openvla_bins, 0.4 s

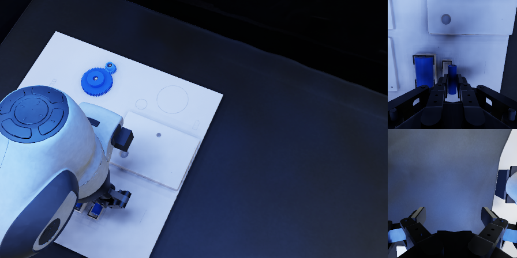R 269 155 465, -1 42 91, -33 86 -40, 85. L -157 114 732, 0 40 92, 92 35 -15, 14. Camera 787, 0 -39 -92

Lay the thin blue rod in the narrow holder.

128 128 128 128 128 128 255 126 130 136 128 128 128 0
